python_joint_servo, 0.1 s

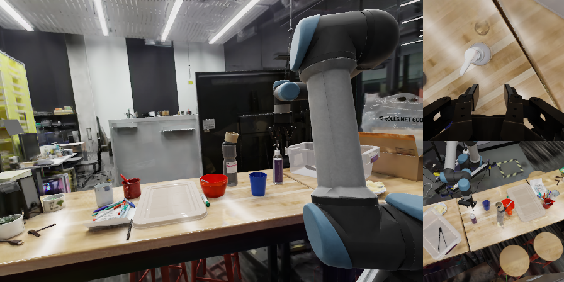R joints -228 -72 84 -104 -90 14, 521 -370 219, 3 -4 -100, -88 -47 -1, 36. Camera -25 535 382, 76 -63 -13, -64 -76 -6
arm.servo_j([-3.971, -1.264, 1.458, -1.814, -1.573, 0.248])
arm.gripper.move(0.036)

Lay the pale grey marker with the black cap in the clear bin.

arm.servo_j([-3.852, -1.304, 1.531, -1.863, -1.584, 0.462])
